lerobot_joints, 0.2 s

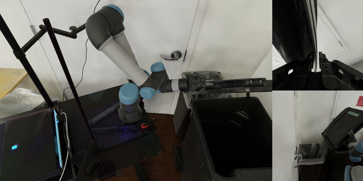R joints -229 -116 154 -65 83 46, 379 -185 360, 68 -59 44, 26 75 61, 12. Camera -208 -623 1014, 25 61 -75, 93 -38 0
{"j1.pos": -229.1, "j2.pos": -115.6, "j3.pos": 153.7, "j4.pos": -64.6, "j5.pos": 82.8, "j6.pos": 46.1, "grip.pos": 14}

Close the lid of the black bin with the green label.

{"j1.pos": -231.2, "j2.pos": -115.1, "j3.pos": 154.1, "j4.pos": -64.3, "j5.pos": 81.7, "j6.pos": 49.0, "grip.pos": 14}
